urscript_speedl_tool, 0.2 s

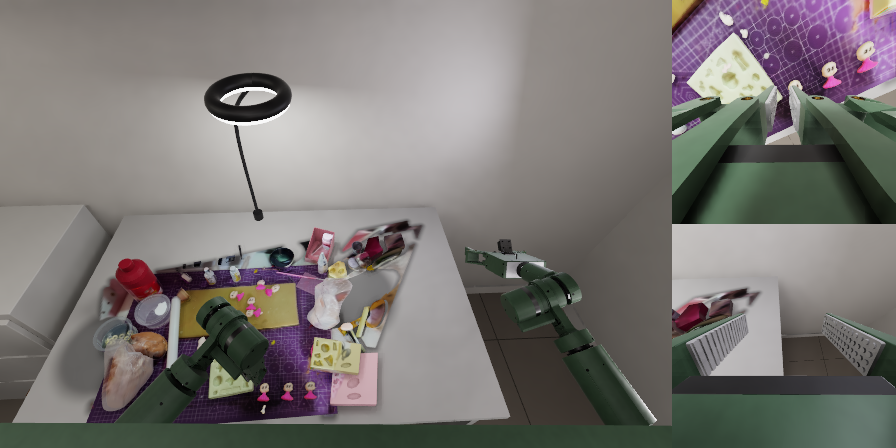R 428 732 557, 3 66 75, 100 -2 -2, 85. L -197 841 245, 0 100 0, 91 -1 -42, 16. Base. Camera 905, 1 74 67, 100 -1 0

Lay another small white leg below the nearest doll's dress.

speedl(in_tool([0.000, 0.000, 0.000, 0.00, 0.00, 0.00]), a=5) # right
rq_move(0) # right
speedl(in_tool([0.116, -0.120, 0.001, -0.02, -0.01, 1.52]), a=5) # left
rq_move(202) # left
set_base([0.000, 0.000, 0.00])
